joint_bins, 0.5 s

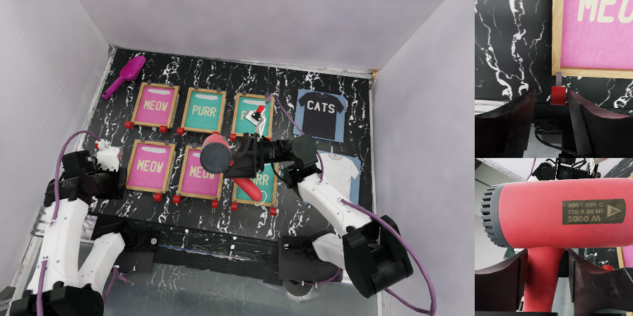R joints 26 83 38 59 -71 76, 193 -17 270, -15 99 6, 47 13 -87, 54. L joints 18 54 36 -52 4 21, 160 353 70, 34 3 -94, -5 -100 -5, 47. Camera 38 -43 856, 30 0 -95, 4 -100 1

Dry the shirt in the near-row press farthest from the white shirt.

128 128 128 128 128 128 101 129 127 127 128 129 128 140
